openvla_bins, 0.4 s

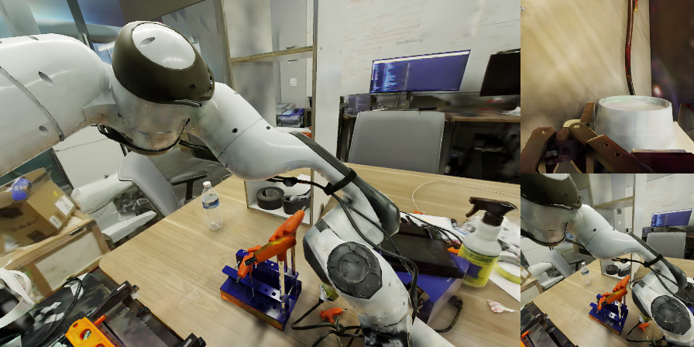R 321 332 480, 57 60 57, 72 -70 2, 76. Camera 553, -8 -91 -42

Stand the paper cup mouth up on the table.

131 126 122 128 128 128 234
